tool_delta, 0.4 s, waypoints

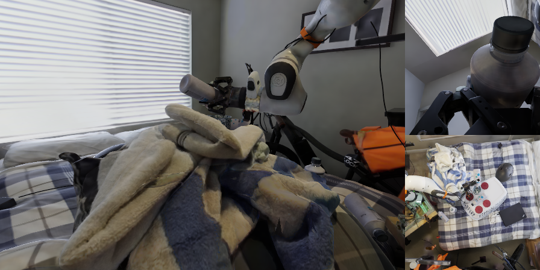R 4 47 821, -91 -6 41, -22 91 -35, 65. Camera 479, 0 24 97, 100 -1 0

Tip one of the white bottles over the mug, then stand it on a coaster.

R503497507496498483460
